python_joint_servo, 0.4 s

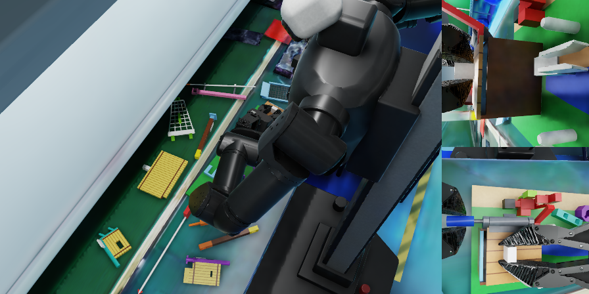R joints 59 -53 -16 -141 14 26 57, 154 -256 85, 4 40 -92, 99 -12 -1, 14. L joints -31 28 -81 -103 -159 -16 21, 205 -199 92, -10 -88 -46, 99 -12 1, 20. Camera -68 731 1265, 26 -50 -83, -89 -46 0
right.servo_j([1.031, -0.925, -0.274, -2.455, 0.248, 0.445, 0.990])
right.gripper.move(0.014)
left.servo_j([-0.537, 0.497, -1.412, -1.800, -2.774, -0.283, 0.359])
left.gripper.move(0.020)

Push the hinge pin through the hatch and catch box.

right.servo_j([1.006, -0.931, -0.237, -2.469, 0.255, 0.476, 0.983])
right.gripper.move(0.000)
left.gripper.move(0.008)
